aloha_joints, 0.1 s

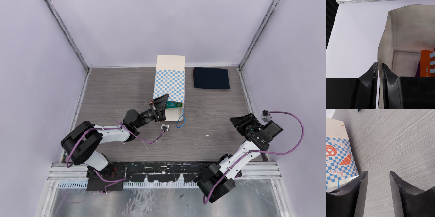R joints -54 42 33 -37 -49 13, 213 -369 174, 88 8 -47, -31 -67 -68, 35. L joints -46 88 32 71 19 95, 285 -21 293, 40 -88 25, 25 -15 -96, 7. Camera -165 -12 972, 50 1 -87, 0 -100 -2
[-0.808, 1.539, 0.560, 1.238, 0.324, 1.658, 0.08, -0.944, 0.728, 0.575, -0.643, -0.859, 0.232, 0.39]

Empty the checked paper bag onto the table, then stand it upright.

[-0.833, 1.581, 0.472, 1.373, 0.198, 1.755, 0.00, -0.944, 0.728, 0.575, -0.643, -0.859, 0.232, 0.40]
